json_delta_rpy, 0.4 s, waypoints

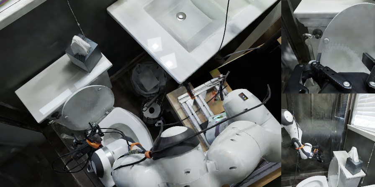R 567 -340 -6, 18 -88 -44, -98 -20 1, 88. Camera 374 -91 1040, -13 -25 -96, -88 48 0

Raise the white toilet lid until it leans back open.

{"done": true}
